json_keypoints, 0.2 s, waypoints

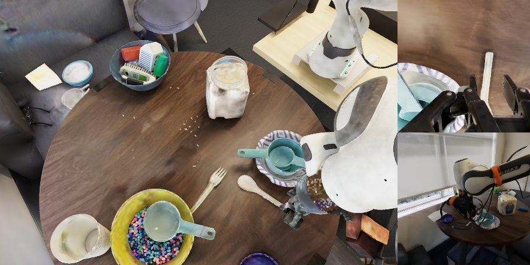R 657 243 50, 2 -13 -99, 97 22 -1, 35. Camera 886 207 626, -30 -35 -89, -74 67 -1
{"arm": {"points": [655.4, 258.8, 169.2, 630.8, 236.6, 50.7, 684.2, 248.9, 50.0]}}

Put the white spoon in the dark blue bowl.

{"arm": {"points": [659.9, 259.4, 172.0, 637.3, 233.2, 53.9, 690.2, 244.4, 53.7]}}
